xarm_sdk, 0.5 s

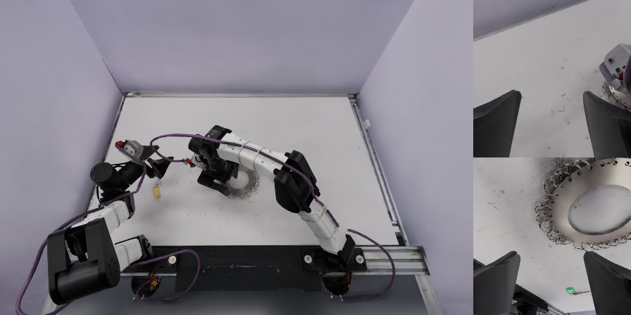R 246 36 79, -1 -1 -100, 91 -41 -1, 66. L 314 257 181, 79 -61 0, -61 -79 1, 64. Camera -112 9 851, 52 0 -86, -1 -100 0
right.set_servo_cartesian([245.5, 35.8, 78.8, -179.5, 0.5, 65.7])
right.set_gripper_position(662)
left.set_servo_cartesian([314.0, 257.5, 181.0, 66.4, -89.4, 76.1])
left.set_gripper_position(637)

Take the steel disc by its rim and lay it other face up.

finish()
